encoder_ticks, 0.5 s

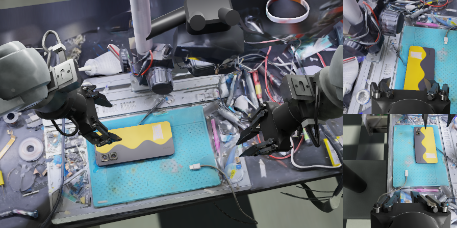R joints 76 37 -134 110 60 -8 -42, 387 -183 102, -1 46 -89, 100 2 0, 25. L joints -48 -59 106 -91 -73 21 29, 495 52 66, 7 -45 -89, -99 -14 -1, 77. Camera 111 -2 955, 40 -6 -92, -16 -99 0
2917,2464,528,3305,2728,1960,1566,25,1503,1377,3254,1010,1218,2289,2375,77

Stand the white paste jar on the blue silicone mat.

2915,2465,530,3306,2728,1960,1566,25,1514,1442,3244,1042,1164,2289,2335,54
